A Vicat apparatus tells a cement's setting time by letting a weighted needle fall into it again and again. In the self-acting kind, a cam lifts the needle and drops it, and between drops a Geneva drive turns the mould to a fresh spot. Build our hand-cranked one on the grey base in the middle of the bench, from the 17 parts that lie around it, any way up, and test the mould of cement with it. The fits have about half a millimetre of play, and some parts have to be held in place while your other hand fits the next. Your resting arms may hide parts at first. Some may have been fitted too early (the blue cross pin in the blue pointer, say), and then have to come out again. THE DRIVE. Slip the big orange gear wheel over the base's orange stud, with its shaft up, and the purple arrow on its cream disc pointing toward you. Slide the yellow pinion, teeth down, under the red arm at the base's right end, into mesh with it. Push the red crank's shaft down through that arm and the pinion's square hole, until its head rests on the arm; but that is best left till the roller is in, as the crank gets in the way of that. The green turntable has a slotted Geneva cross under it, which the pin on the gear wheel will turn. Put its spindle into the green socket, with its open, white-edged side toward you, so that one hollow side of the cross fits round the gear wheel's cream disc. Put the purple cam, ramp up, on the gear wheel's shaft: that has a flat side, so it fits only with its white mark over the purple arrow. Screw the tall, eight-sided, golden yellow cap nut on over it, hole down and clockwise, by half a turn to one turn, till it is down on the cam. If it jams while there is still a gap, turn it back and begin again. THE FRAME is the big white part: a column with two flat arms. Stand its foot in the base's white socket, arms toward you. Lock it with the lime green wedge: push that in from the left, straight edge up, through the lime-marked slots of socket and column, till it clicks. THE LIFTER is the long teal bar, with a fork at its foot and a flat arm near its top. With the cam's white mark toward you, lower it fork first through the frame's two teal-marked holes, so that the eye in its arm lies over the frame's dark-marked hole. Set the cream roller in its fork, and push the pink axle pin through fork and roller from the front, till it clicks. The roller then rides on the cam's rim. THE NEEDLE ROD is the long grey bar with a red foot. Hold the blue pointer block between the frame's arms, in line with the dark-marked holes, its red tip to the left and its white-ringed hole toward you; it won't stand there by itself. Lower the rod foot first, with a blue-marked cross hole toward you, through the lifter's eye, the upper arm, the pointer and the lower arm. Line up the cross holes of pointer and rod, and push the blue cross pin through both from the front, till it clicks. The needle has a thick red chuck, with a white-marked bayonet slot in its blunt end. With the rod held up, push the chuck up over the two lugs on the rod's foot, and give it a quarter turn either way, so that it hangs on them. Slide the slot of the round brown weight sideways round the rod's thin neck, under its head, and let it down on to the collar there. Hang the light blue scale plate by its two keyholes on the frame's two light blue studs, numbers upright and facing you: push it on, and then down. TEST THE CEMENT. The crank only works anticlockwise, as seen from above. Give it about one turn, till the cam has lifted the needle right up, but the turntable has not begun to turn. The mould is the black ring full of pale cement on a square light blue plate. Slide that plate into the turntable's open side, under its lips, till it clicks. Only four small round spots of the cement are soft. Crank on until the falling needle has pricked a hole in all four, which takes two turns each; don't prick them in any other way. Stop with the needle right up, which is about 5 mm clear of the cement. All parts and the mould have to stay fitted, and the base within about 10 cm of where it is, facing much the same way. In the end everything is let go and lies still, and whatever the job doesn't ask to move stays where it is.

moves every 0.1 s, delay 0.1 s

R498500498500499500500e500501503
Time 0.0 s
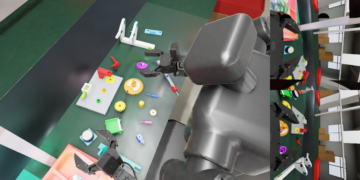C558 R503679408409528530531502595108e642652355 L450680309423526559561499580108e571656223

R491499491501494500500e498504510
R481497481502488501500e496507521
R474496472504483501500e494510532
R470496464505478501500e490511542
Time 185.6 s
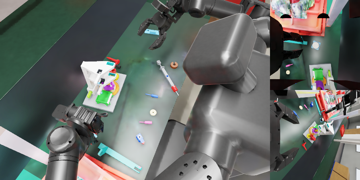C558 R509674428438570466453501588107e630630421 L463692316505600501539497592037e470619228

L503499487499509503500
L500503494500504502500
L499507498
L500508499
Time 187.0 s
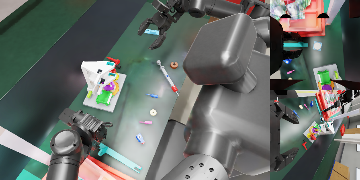C558 R509674429438571467453500589107e630630422 L464697312502600500549499587037e469616226

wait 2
L499510499
L499519499
L501525498
L502525499
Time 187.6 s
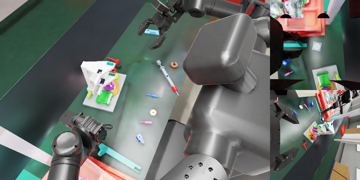C558 R509674429438571467453500589107e630630422 L463703312501600500549499587037e470617227

L502525499
L502523499
L502516499
L501513499
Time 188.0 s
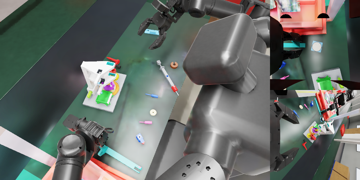C558 R509674429438571467453500589107e630630422 L464711311501600500549499587037e469620228

L500512500
L501511499
L502509499
L501507500
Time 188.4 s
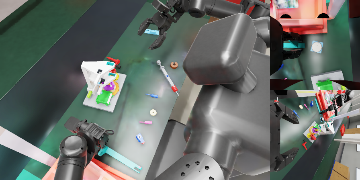C558 R509674429438571467453500589107e630630422 L464715311501600500549499587037e469621229

L501507500
L501508500
L501509500
L501506500
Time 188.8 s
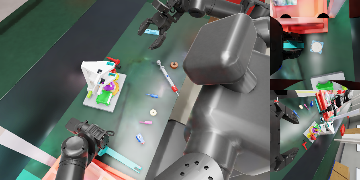C558 R509674429438571467453500589107e630630422 L464718311501600500549499587037e469622229

L501503500
hold
hold
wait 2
L500500500500500500463
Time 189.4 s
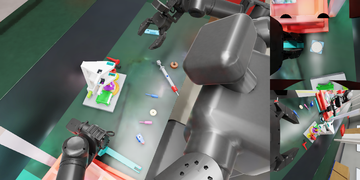C558 R509674429438571467453500589107e630630422 L464719311502600500549499587037e469623230

L500500500500500500463
L500500500500500500473
L500500500500500500475
L500500500500500500475
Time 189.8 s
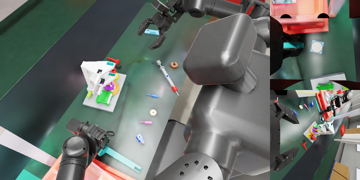C558 R509674429438571467453500589107e630630422 L464719311502600500549499587026e469622230

L500500500500500500475
L500490500
L500480500
L499474501
L498473501
L499483501
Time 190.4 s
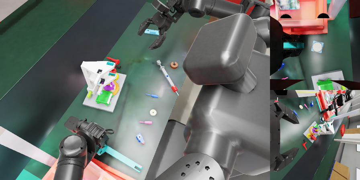C558 R509674429438571467453500589107e630630422 L464711311502600499549499587026e469620228

L498493501
hold
hold
L497481511506504503490
L494463522512508506490
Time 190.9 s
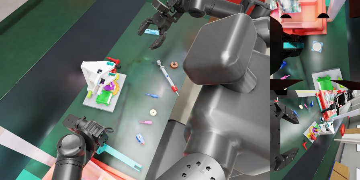C558 R509674429438571467453500589107e630630422 L464707312501600502551498586026e470618227

L491453529516510507490
L492454528516510507490
L492454527515510507490
L493454527515510507490
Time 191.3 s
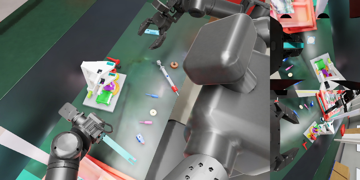C558 R509674429438571467453500589107e630630422 L461689324494597525563485576026e471613223

L491453527515509507490
L492453526515509507490
L492453526515510507490e502498496
L492454526515510507490e502499497
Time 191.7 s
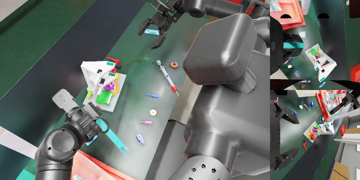C558 R509674429438571467453500589107e630630422 L458673334490589544574477563026e472610221

L492455526515509507490
L492455525515509507490
L494453523515509507490
L496452521515509507490
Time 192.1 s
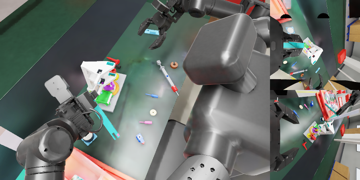C558 R509674429438571467453500589107e630630422 L456652346490574566585472544026e472609220

L502451517515509507490
L507450513515509507490
L510449511515509507490
L511448511515509507490e504501495
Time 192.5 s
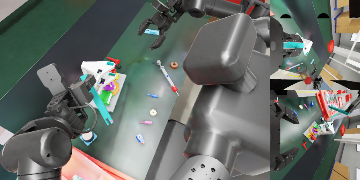C558 R509674429438571467453500589107e630630422 L458632353494557582593473526026e474607218

L511448511515510507490e503503497
L511449511515510506490
L511453512515509506490
L512456514515509507490
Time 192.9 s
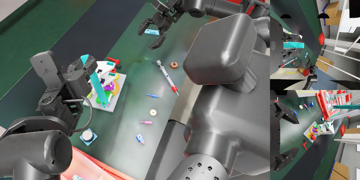C558 R509674429438571467453500589107e630630422 L462611357502538592597479507026e474608218

L514469522515510506490
L514480529514509506490
L510493521508506503490
L509499522507506502490
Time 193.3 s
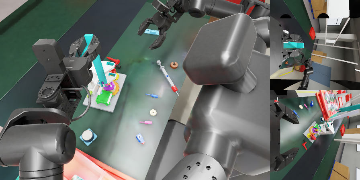C558 R509674429438571467453500589107e630630422 L467602366510522597599487493026e471610222

L508501530510506503490
L511505532509506503490e489527530
L510505528508506502490e492526529
L507501524508505502490
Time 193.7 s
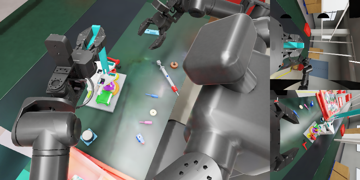C558 R509674429438571467453500589107e630630422 L472602379519509598598495482026e467618232

L505502520506504502490
L505502516505503501490
L503501513504502501490
L502502508
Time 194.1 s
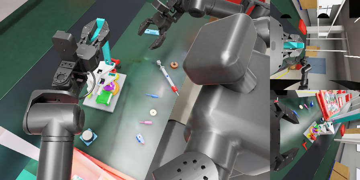C558 R509674429438571467453500589107e630630422 L474603386523502597597499477026e466624240

L501504504501501500490
L501505503
L501507503501501500490
L501506503
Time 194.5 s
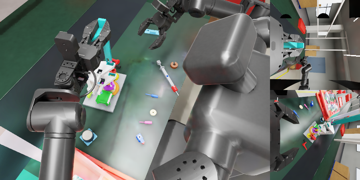C558 R509674429438571467453500589107e630630422 L474604387524501597597500476026e466626242

L500507503501501500490
L501506503
L500504502
hold
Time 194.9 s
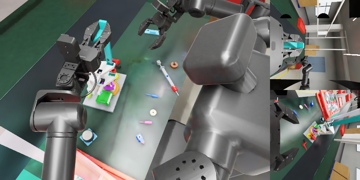C558 R509674429438571467453500589107e630630422 L474607388525501597597500475026e466627243

hold
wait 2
L500503500
L499506501499499500490
L499507501
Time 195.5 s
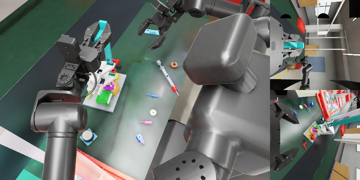C558 R509674429438571467453500589107e630630422 L474608388525501597597500475026e466628243

L500505501
L501505500
L500506500
L500506500
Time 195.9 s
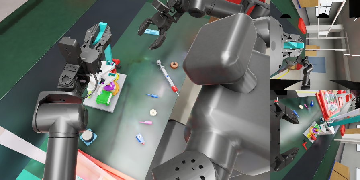C558 R509674429438571467453500589107e630630422 L474610388524501597597500476026e466628243

L500504500
hold
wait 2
L499509500
L499516500
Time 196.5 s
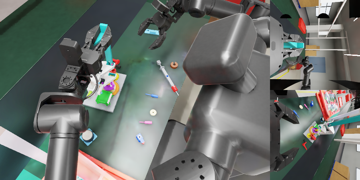C558 R509674429438571467453500589107e630630422 L474611388525501597597500475026e467629242

L499522500
L499521500
L499521500
L499523500
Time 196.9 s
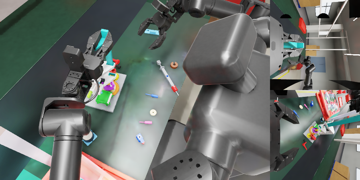C558 R509674429438571467453500589107e630630422 L474617388525500597597501475026e468632242

L498528501
L497529501497499499490
L499515500
L499513500
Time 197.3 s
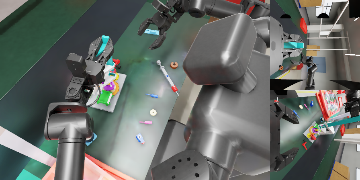C558 R509674429438571467453500589107e630630422 L474624388525500597597501475026e469635242

L499516500
L498516501
L498517501
L498516500e504508500
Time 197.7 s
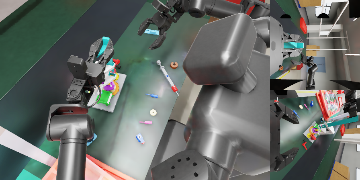C558 R509674429438571467453500589107e630630422 L474628389524501597597500476026e470636242

L499511500e504508500
L499511500
L499507500
L499506500
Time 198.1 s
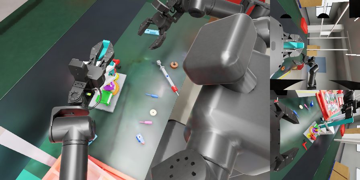C558 R509674429438571467453500589107e630630422 L474630388524500597597501476026e471638242

L499506500
L499506500
L499505500
L499505500
L499505500
L499504500
L499504500
L499503500
L499503500
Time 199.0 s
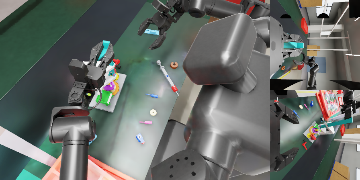C558 R509674429438571467453500589107e630630422 L474631388524501597597500476026e471638242

L499502500
hold
hold
L500507500
L500513500
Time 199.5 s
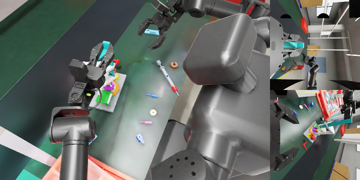C558 R509674429438571467453500589107e630630422 L474632389524501597597500476026e471639242

L499517500
L499514500
L499513500
L500512500
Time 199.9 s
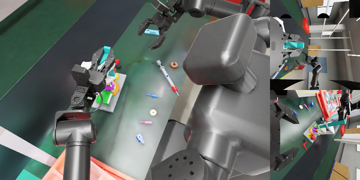C558 R509674429438571467453500589107e630630422 L474640388524502597597500476026e473641242

L500512500
L499512500
L499512500
L499510500
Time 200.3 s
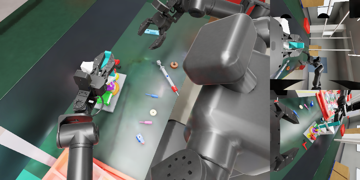C558 R509674429438571467453500589107e630630422 L474647388524502597597500476026e474644243

L499504501
L499503501
L500503500
L500502500
